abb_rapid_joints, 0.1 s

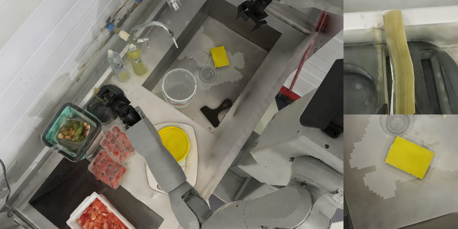R joints 15 -70 2 104 -9 -21 66, 438 -427 293, 11 40 -91, 96 -27 -1, 89. L joints 22 27 -26 -85 49 46 -23, 732 215 267, 72 -7 -69, -9 -100 1, 17. Camera 319 330 1499, 12 -18 -98, -82 -58 0
T_ROB_R: MoveAbsJ [14.8,-70.0,2.2,103.9,-8.6,-20.9,65.7], vmax, fine, tool0;
T_ROB_R: g_MoveTo 88.9;
T_ROB_L: MoveAbsJ [21.8,26.6,-26.5,-85.4,48.8,46.3,-23.1], vmax, fine, tool0;
T_ROB_L: g_MoveTo 17.3;

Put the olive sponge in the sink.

T_ROB_R: MoveAbsJ [14.7,-70.0,2.0,103.6,-8.9,-20.7,65.9], vmax, fine, tool0;
T_ROB_L: MoveAbsJ [21.8,26.6,-26.4,-85.7,48.7,46.1,-23.1], vmax, fine, tool0;
T_ROB_L: g_MoveTo 8.7;
